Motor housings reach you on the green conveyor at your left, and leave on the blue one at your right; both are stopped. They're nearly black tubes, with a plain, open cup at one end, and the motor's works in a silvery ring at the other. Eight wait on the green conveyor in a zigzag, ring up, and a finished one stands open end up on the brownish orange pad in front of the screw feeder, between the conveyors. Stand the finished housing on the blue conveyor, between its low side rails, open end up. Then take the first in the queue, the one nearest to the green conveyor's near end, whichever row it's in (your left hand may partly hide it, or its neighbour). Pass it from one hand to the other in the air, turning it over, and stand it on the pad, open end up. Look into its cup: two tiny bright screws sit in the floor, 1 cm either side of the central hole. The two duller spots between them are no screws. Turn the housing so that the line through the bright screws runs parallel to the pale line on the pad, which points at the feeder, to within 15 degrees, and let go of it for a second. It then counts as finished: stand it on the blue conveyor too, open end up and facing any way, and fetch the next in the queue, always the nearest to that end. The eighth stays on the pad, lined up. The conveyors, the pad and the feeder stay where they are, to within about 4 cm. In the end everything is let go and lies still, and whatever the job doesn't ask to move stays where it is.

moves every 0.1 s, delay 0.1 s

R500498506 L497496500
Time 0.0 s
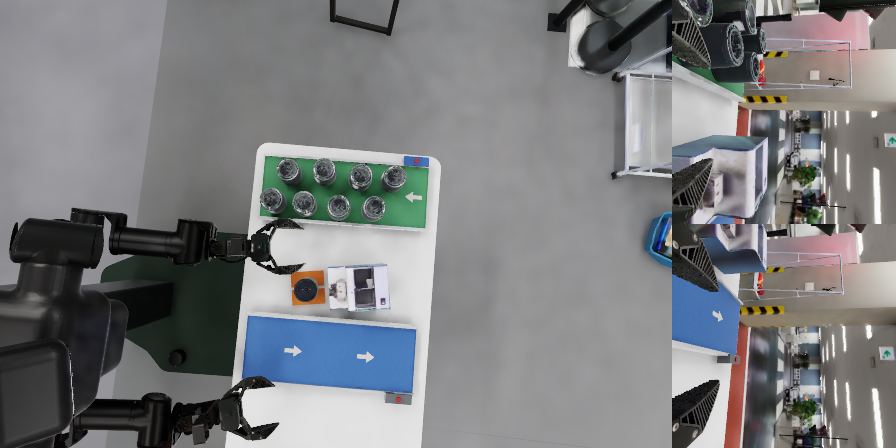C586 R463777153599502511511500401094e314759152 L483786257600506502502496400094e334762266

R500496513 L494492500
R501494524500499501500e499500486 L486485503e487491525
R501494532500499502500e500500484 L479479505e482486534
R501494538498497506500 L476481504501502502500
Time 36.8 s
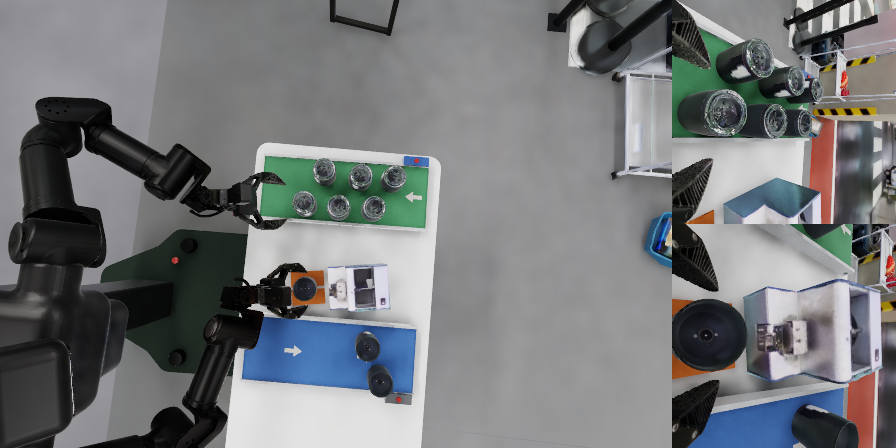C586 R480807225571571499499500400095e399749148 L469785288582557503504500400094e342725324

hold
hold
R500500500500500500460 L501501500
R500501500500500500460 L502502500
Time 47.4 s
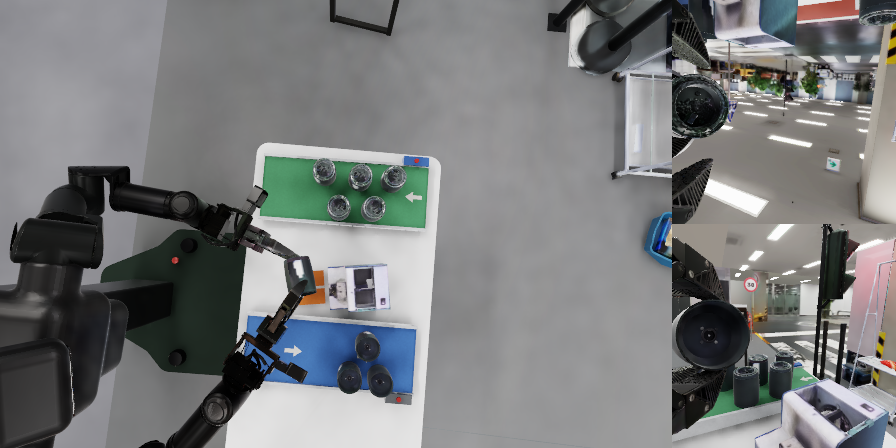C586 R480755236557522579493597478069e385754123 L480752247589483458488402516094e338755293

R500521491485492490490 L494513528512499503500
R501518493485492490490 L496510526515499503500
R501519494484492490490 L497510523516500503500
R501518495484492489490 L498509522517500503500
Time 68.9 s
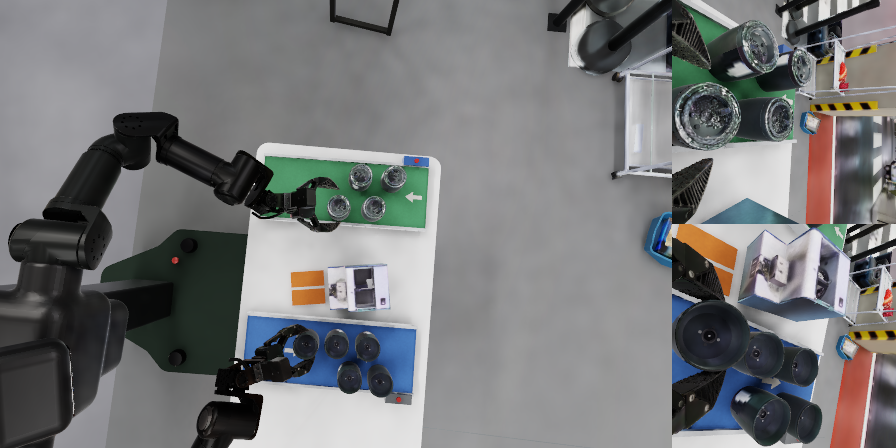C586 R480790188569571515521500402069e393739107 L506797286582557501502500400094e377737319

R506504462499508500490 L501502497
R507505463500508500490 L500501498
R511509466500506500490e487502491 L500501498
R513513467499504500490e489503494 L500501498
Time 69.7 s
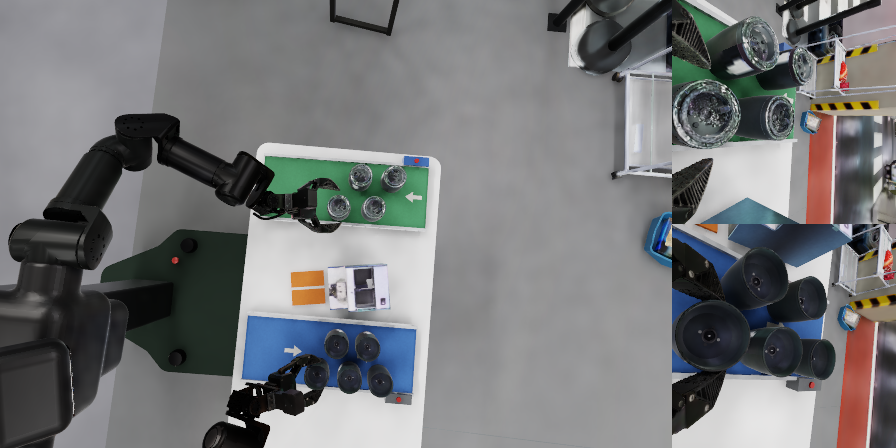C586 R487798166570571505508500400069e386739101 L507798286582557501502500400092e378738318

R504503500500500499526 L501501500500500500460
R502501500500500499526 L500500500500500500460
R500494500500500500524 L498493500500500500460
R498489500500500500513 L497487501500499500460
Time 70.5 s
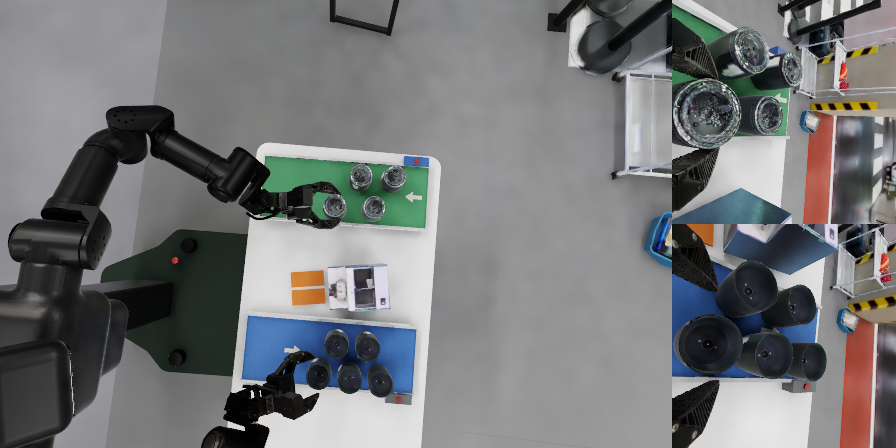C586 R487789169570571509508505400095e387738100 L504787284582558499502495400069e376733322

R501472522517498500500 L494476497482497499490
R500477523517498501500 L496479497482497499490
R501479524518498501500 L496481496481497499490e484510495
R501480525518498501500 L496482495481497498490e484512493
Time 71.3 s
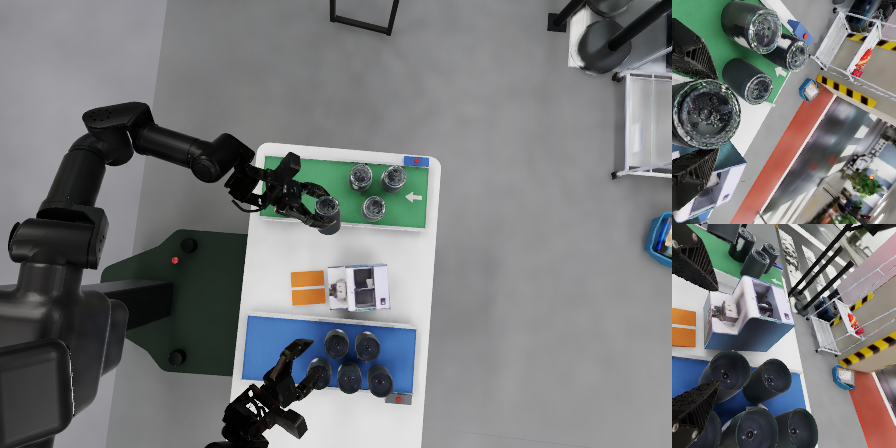C586 R488770191567557548514554417095e385740101 L499772278583551475509445417069e365736321

R501486529518497502500 L496485491481497499490
R502486528518498501500 L496485491482496499490
R502487528517498501500 L496486490482496499490
R501489529517498502500 L495487488481497499490
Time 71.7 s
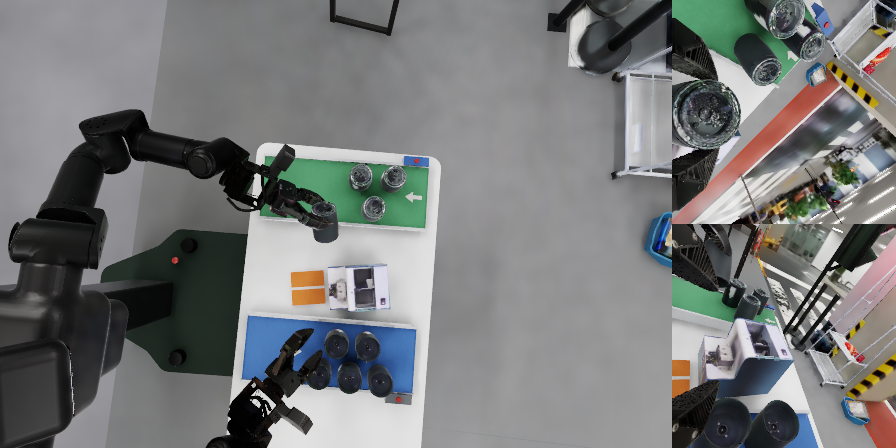C586 R489763203564543564516574434095e384745106 L497767274584543466512425435069e361741317

R502488529518498502500 L496487488481497499490
R501489529518498502500 L496488488481497499490
R502490526516498502500 L496488487481497499490
R502491524514498502500 L495490487481497499490
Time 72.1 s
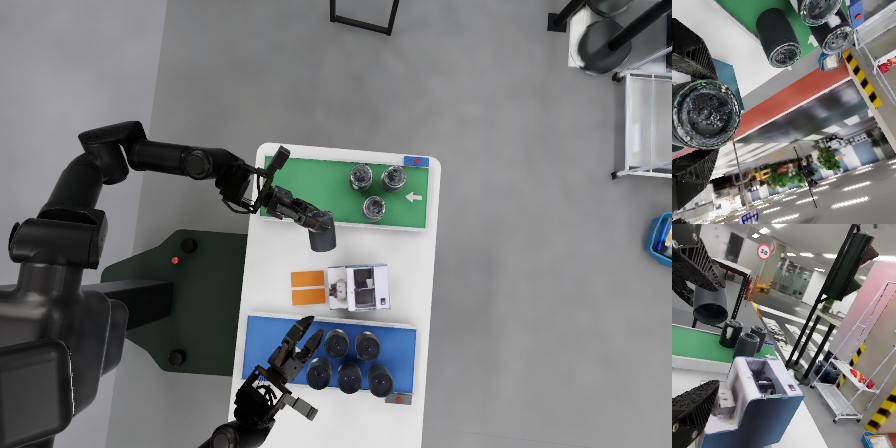C586 R489758215561526575517588456095e384749113 L495762268585532459514410459069e357747312

R502492521513499501500 L495490486481497499490
R501493521512499501500 L495492485481497499490
R500496520510498501500 L495492484481498499490
R500495518509498501500 L495493484481498500490
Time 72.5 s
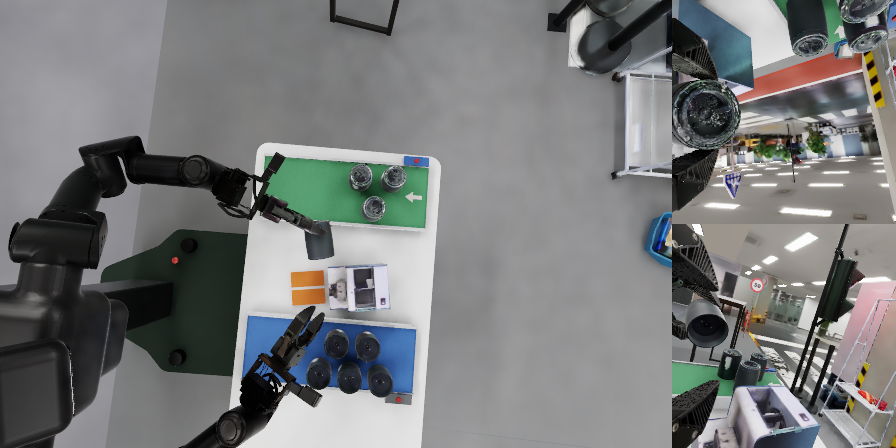C586 R490753224559512580517595473095e385752119 L493758262587519455514402485069e353752304

R501496515507499501500 L495494485482497500490
R501496515505499501500 L496494485483497499490e492514475
R500498509 L497496490490499500490
R500497508502500500500 L498496492493499500490
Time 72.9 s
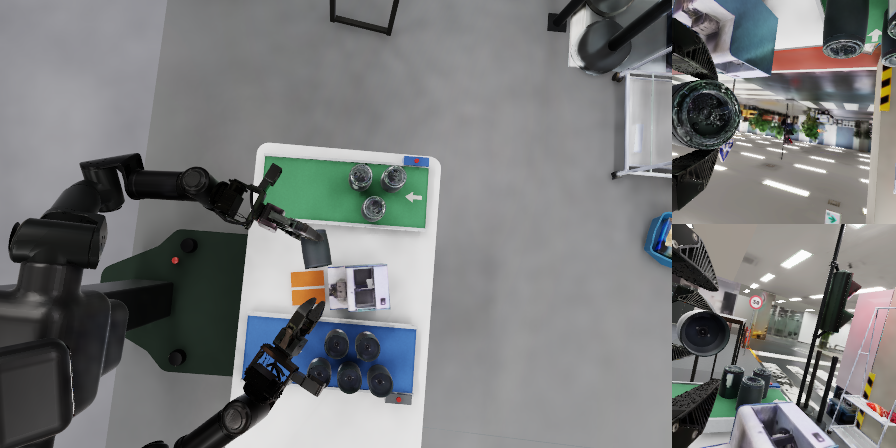C586 R490752230558505582517597482095e386754124 L491756257589509455515402509069e349757296

R501497508 L498493492494499499490
R499498508 L498495492494500499490
R500499507501500500500 L499496494496500499490
R500498507 L499497494
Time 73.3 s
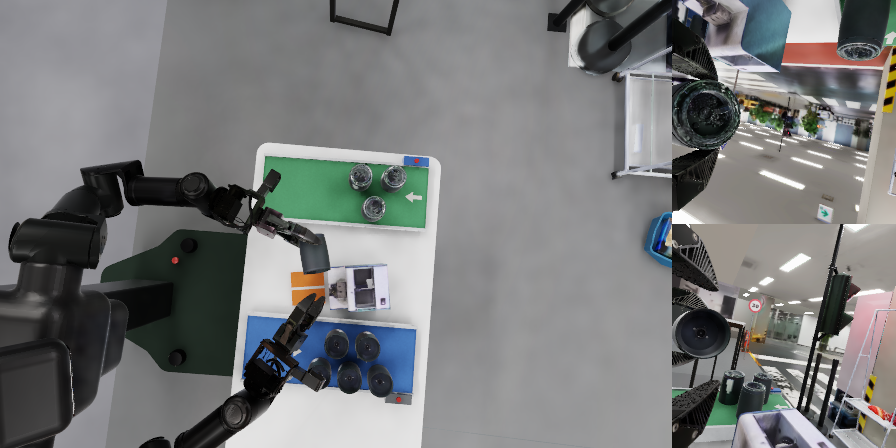C586 R491750232558503581517597484095e387754126 L490755254589505455514402517069e348759293

R500498508e506496499 L498496493498499500490
R500499506e507495497 L498496493
R500499505 L498497492498500500490
R500500503 L498498495
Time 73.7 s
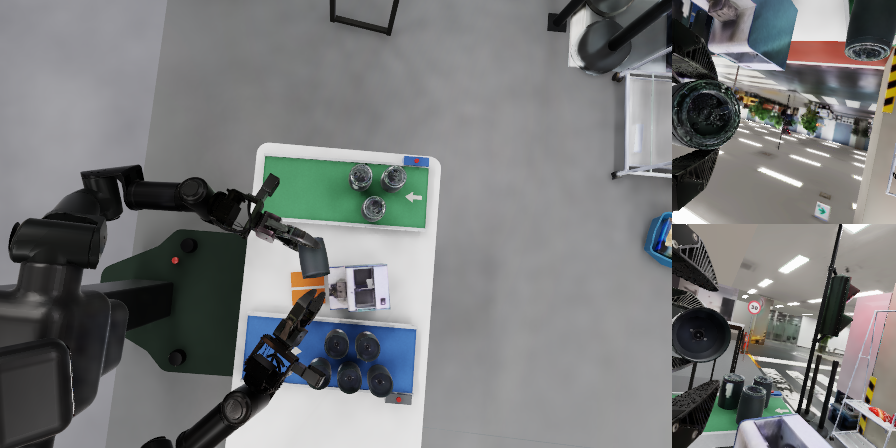C586 R491749235558502581517597485095e388753127 L490754251589504455514403519069e347760291

L499499498e499498504
Le499497505
hold
hold
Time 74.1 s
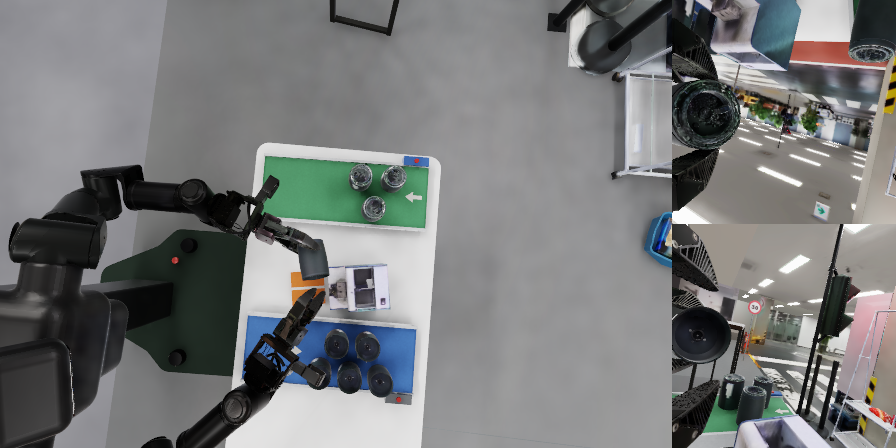C586 R491749236558503581517597485095e388753127 L490754250589504455514403520069e347759291

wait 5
R498500506 L500499499501500498490
R497501511500499499500 L501498498501499497490
R494501518501498497500 L501499494501499494490
R494502520501499497500 L502497493501498491490
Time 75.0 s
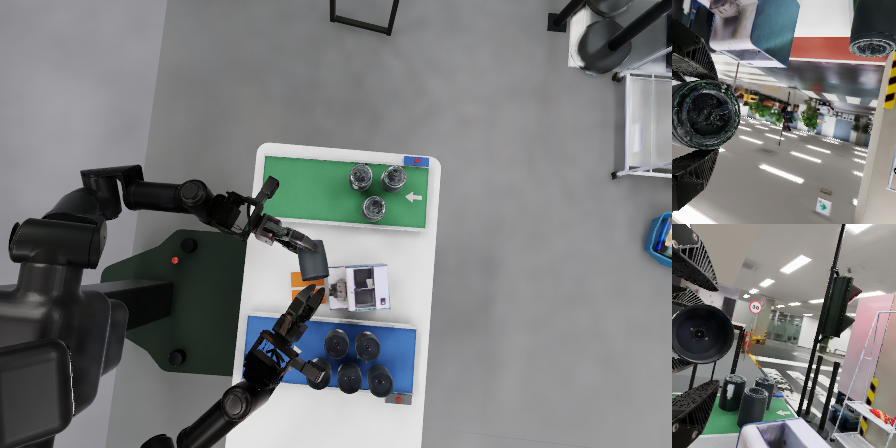C586 R490750239558502582518597485095e389754128 L490753250590501456510402519069e347759291

R494502517500499498460 L501499493501499493490
R495501512500499499460e505497501 L501498495500500495490e501499503
R499501505500500500460e505496497 L501499498e501498505
R499501502500500500460
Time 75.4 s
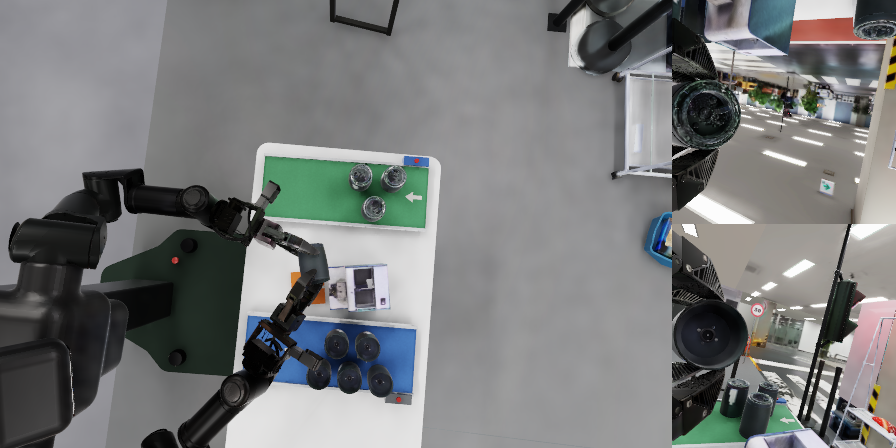C586 R489750244557500582521597485072e390754131 L490752248590493457501402519069e347760290

R499501500500500500460 L500501499
R499501500500499500460
R499501500500499500460 L500501499501500500525
L499501500501500500525
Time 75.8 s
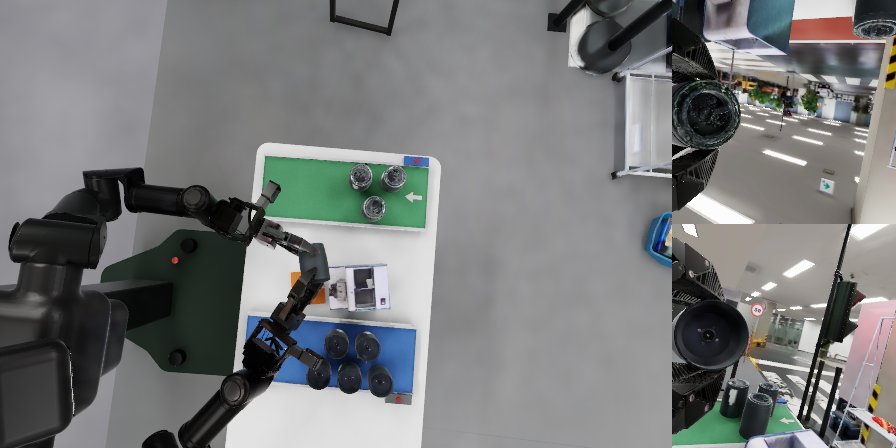C586 R489750245557500582521597485069e390753131 L490752248590493457501402519069e347760290

R500501493 L497501505500500500523
R501501486 L495502511500500500512
R499508481495500498490 L494506521502499500500
R495516482490498496490e501491477 L493510529503499501500
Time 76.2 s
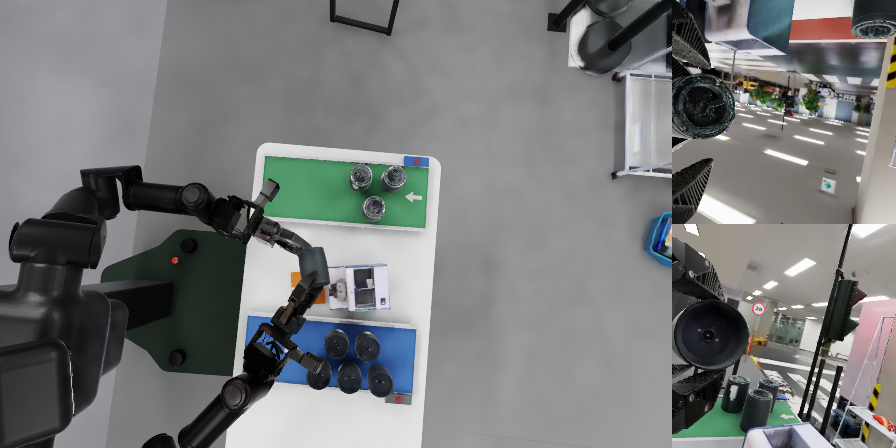C586 R489752241557502582521596484069e390752128 L489752250590493457501402518094e346758292

R493521486485497495490e505488477 L496512531509500501500e496485524
R493519489482497494490 L500512530514501501500
R492516492482496493490 L502511526517502501500
R493517493482496493490 L503511523518502501500
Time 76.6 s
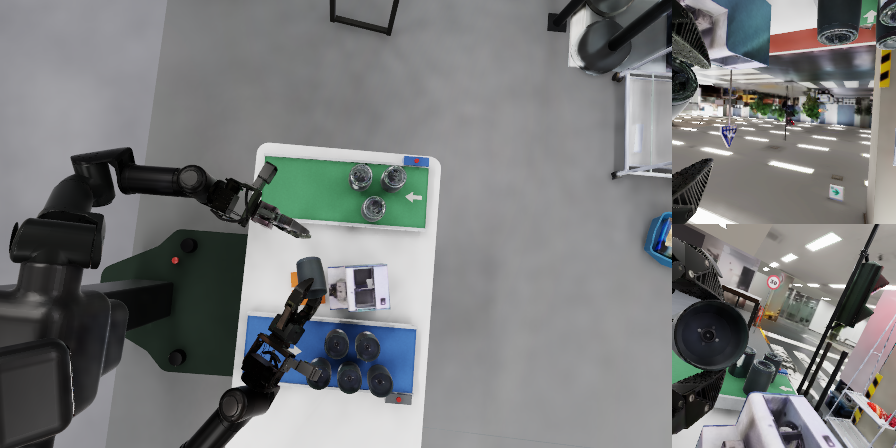C586 R486761236554517582528589464069e391749120 L488756260589499455501400504094e345753301

R494518494481497494490 L504510522518502500500
R493517495482497494490 L505510522518502500500
R493517495482496493490 L506510521518501501500
R493519495482496493490 L506509521518501501500
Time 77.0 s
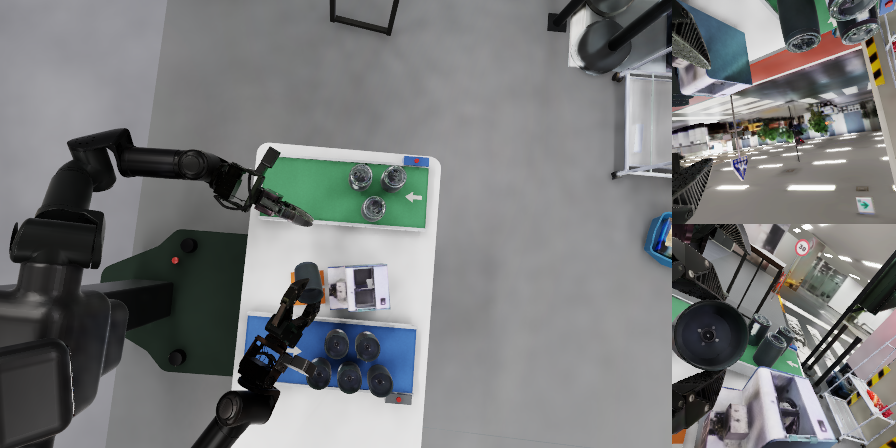C586 R483770233553535577536573442069e394744117 L489761268588511453501402478094e349747309

R494518495482496493490 L506509520517502500500
R494518496482496494490 L507510521517502500500
R495518496481497494490 L507510520518502501500
R495518498482497493490e509496509 L507509520518502501500
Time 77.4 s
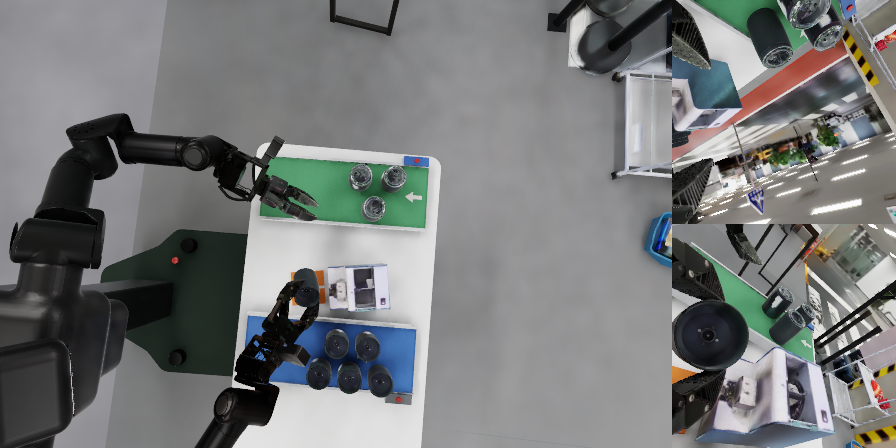C586 R481779230553551568544551427069e398741116 L492765276586523455500411454094e353742316

R495517501482496494490e509498512 L508509520518502500500
R495520500482496495490 L508510520518502500500
R498518501483496494490 L508509518517502501500
R498521499482496494490 L508509518517502501500
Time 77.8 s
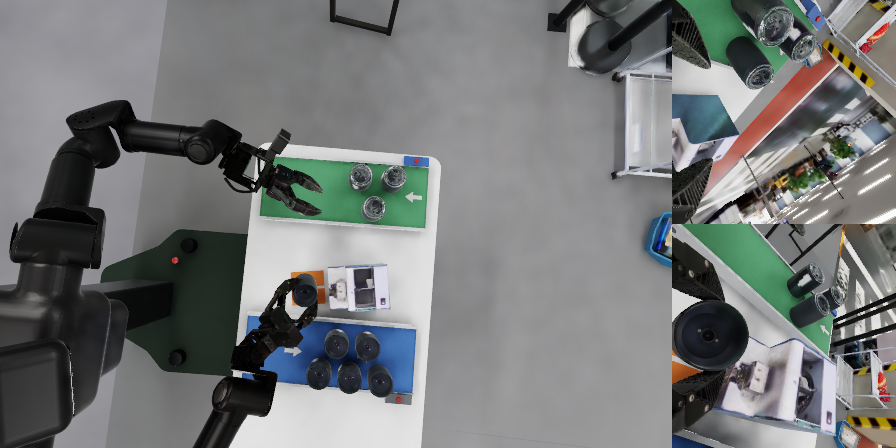C586 R479788228555563555551526418069e402739121 L495769283585535460498426433094e357736321

R498520501483496494490 L509509518517502500500e511491507
R498518501485497495490 L509510517517502500500e511491506
R498517501490498497490 L509509517517502500500
R500516501495499498490 L510508517518502500500
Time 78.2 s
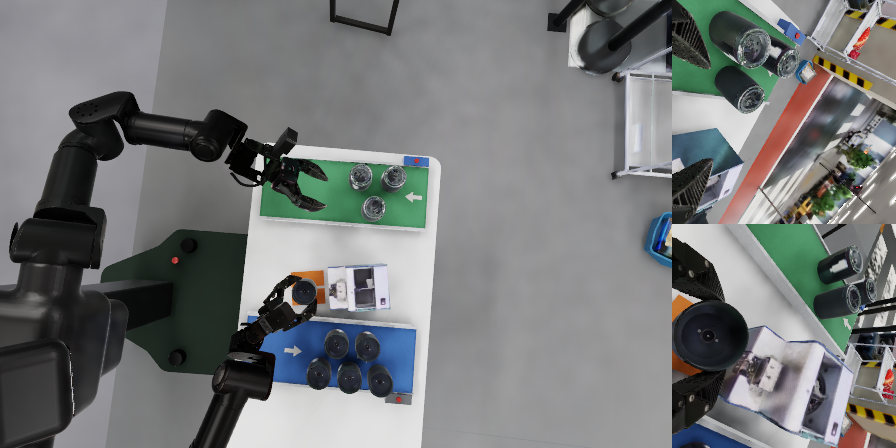C586 R478797228558570542556504417069e406738126 L498773290583544467496445416094e362731324

R500517500 L510508518517501500500
R499516501 L510508517517502500500
R499514501 L510509517517502501500
R500513501 L510508516517502501500
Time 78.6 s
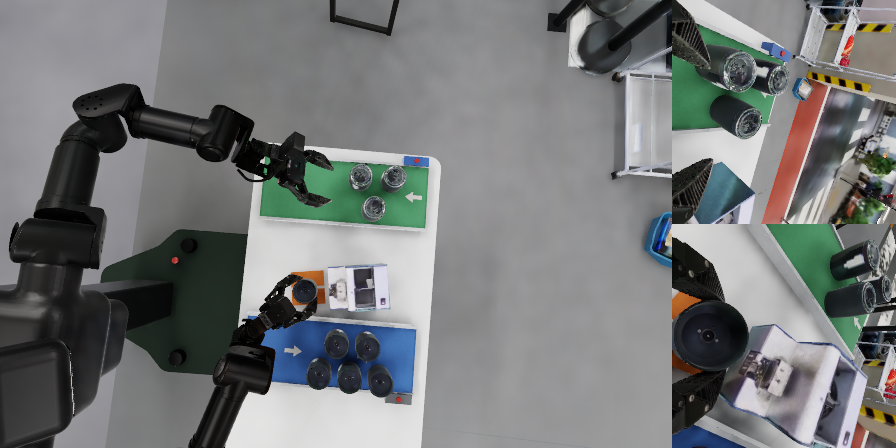C586 R478803227559571540556500417069e405739128 L502778297582552477493468405094e367726327

R499510502 L510507515515502500500
R499509502 L509507514514502500500
R500505502500500500526 L508507513511501500500
R500502501500500500526 L508505511509501500500
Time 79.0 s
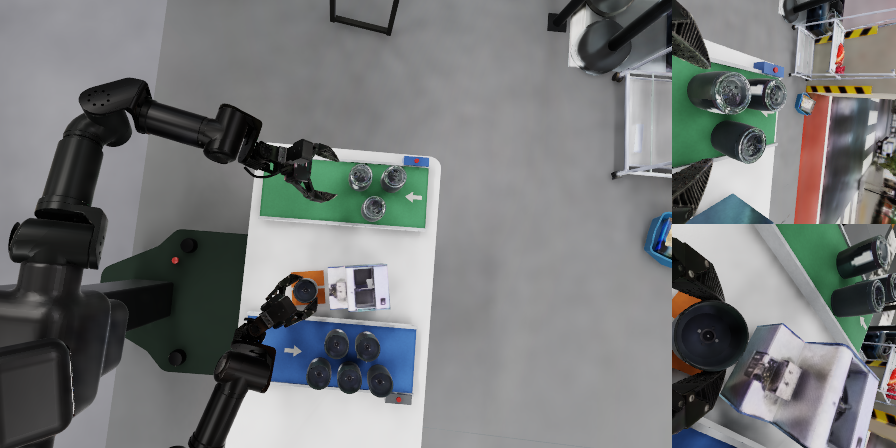C586 R478807228559571540556500417070e404740129 L506781303582556486490489401094e372721329

R499501501500499500524 L505503507505500500500
R499501501500500500513 L505501506503500499500
L505503508503500499500
L504502507
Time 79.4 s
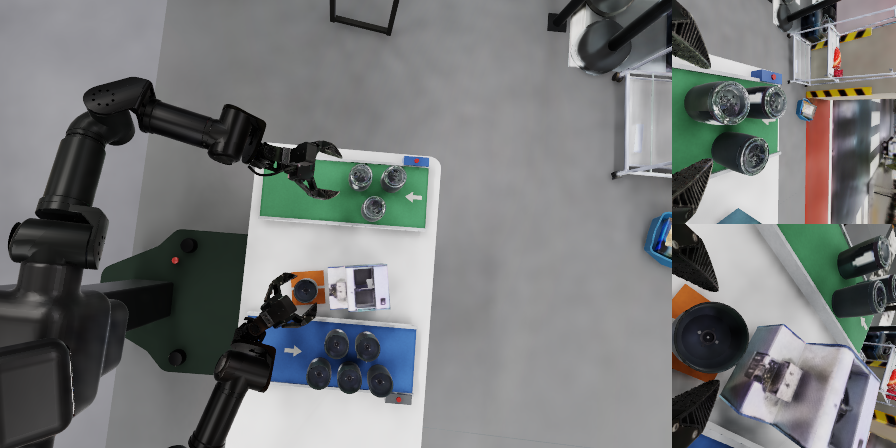C586 R478807228559571540556500417095e404740129 L508783306582557489489497401094e375720329

L504501505501500500500
L505501506502500500500
L504501506
L503501505
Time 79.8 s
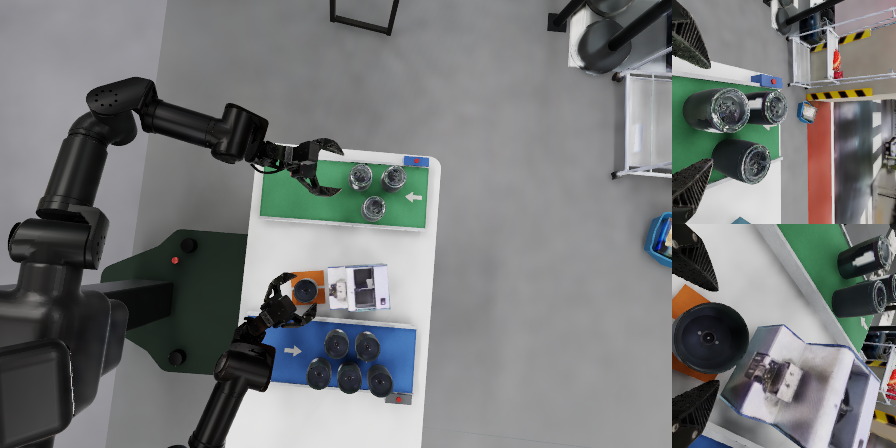C586 R478807228559571540556500417095e404740129 L509784308581557491489499401094e376720328

Re503496499 L504502506
Re503496499 L503501504
R502500498 L502500501
R501501498 L501499500
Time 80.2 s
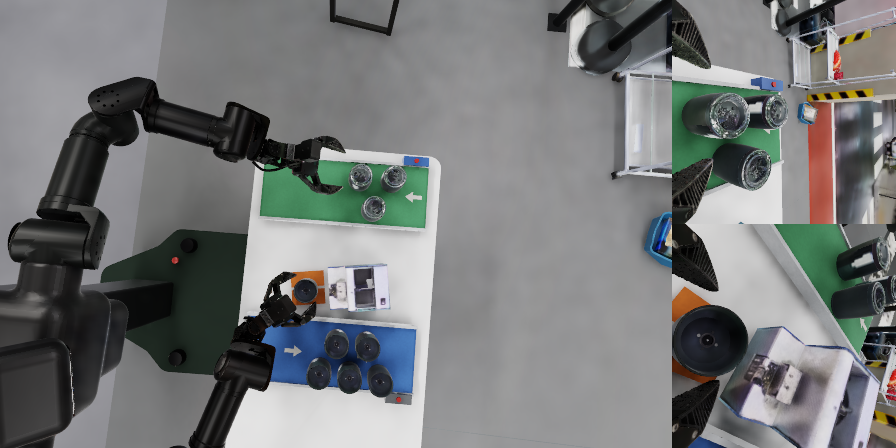C586 R478807228558571540556500417095e405740129 L510785309581557491489500401094e377720328

hold
hold
hold
hold
hold
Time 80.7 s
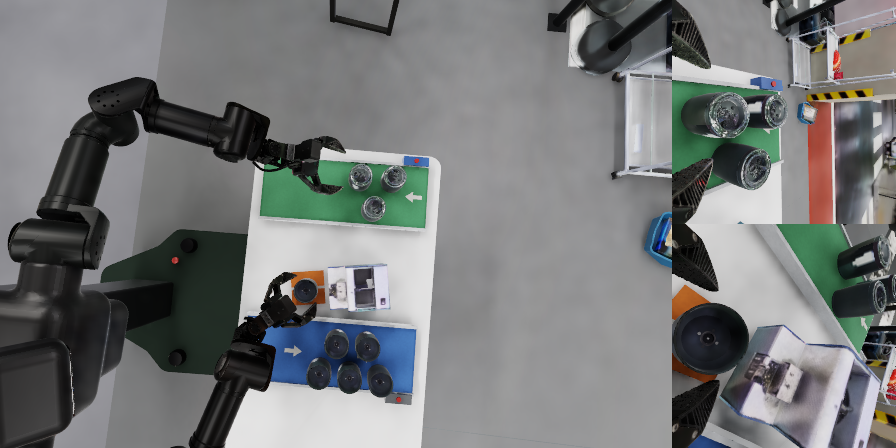C586 R478807228559571540556500417095e405740129 L510785309581557491489500401094e377721328

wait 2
R500500500500500500460 L501501500
R500501500500500500460 L502502499
R500501500500500500460 L505505498
R500501500500500500460 L507507498
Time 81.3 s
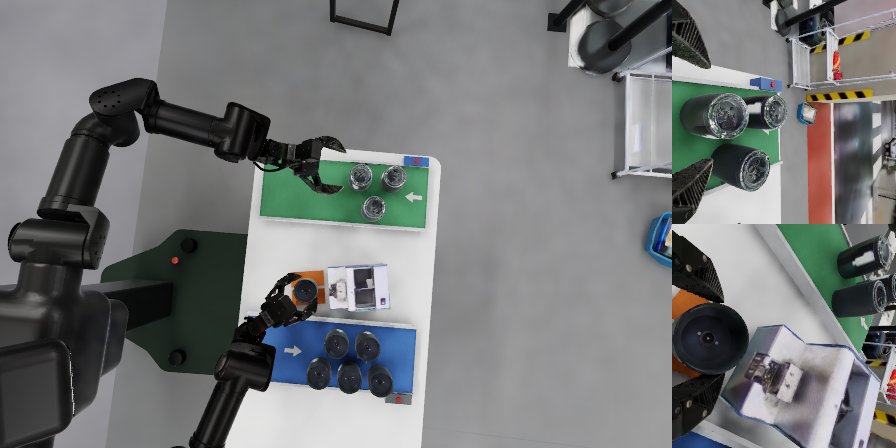C586 R478807228559571540556500417072e405739129 L511785309582557491490500401094e377722328

R500494499500499500460 L509510497
R500487497500499500460 L511511497
R502474491500503500460 L511512497
R503465487501508499490 L512512497
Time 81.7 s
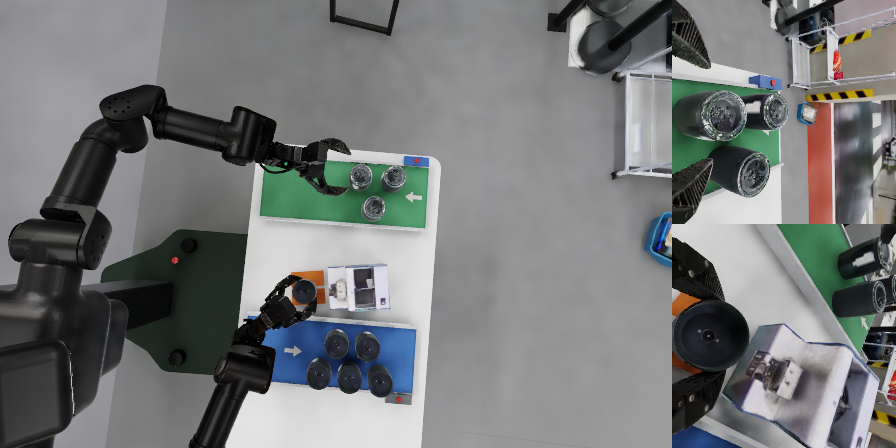C586 R478805226558572539556500417069e405739128 L514789309582557491489500401094e381725325

R503474493501505499490 L507508497
R501481490501509500490 L507507497
R502480482500516500490 L510509499
R502479479501519500490 L510512497
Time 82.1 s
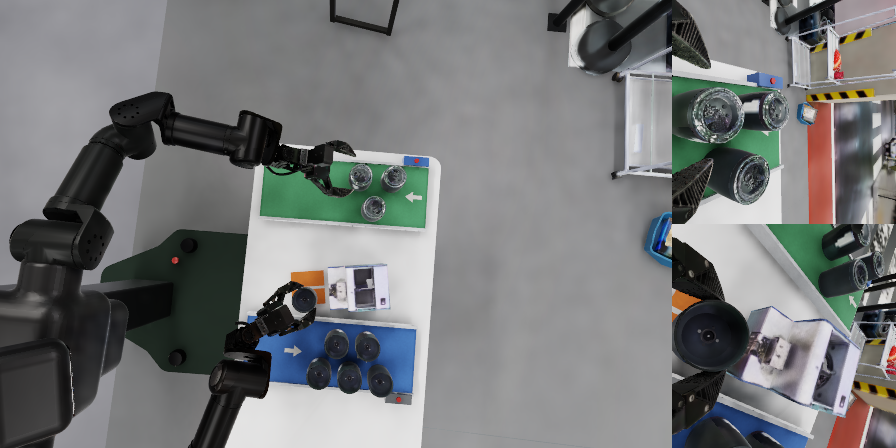C586 R479796220563571530543499410069e405738125 L518792308582557491489500401094e384729322

R501483477501519500490 L509510497
R500489475502519500490 L508508498
R500493474502519500490 L507507499
R500497471501519500490 L505506499
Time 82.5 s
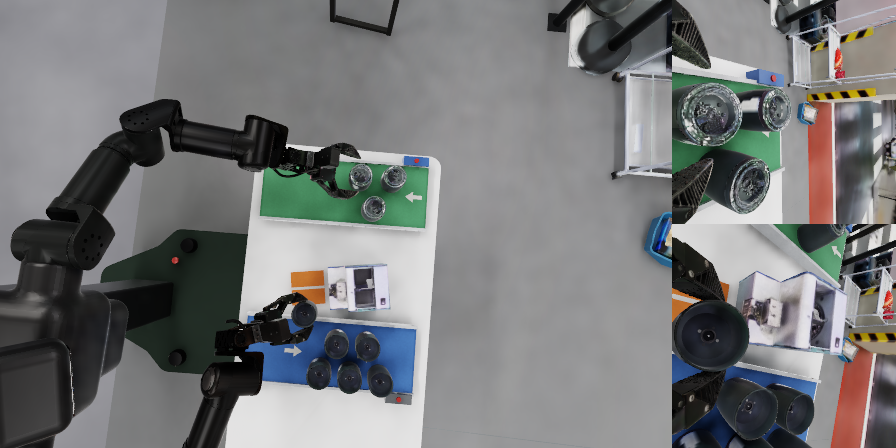C586 R480790209570571511516499401069e401742125 L521796307582557491490500401094e387732319

R501498472501519500490 L504505499
R501501472501519500490 L504504499
R501503473501519500490 L503503499
R501508474500516500490 L502501498
